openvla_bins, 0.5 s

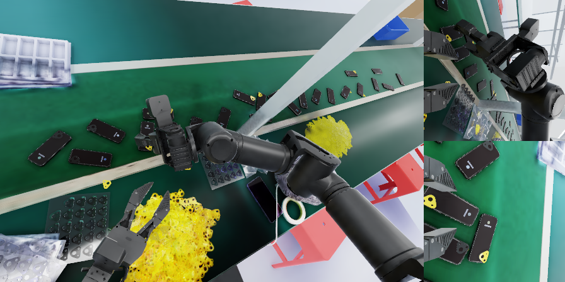R -203 -23 690, -53 -14 83, 82 -32 47, 64. L -144 134 544, 31 -64 70, 85 52 10, 42. Camera 691, 34 -40 -85

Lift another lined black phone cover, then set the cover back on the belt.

118 115 137 109 149 176 153 128 128 128 128 128 128 99
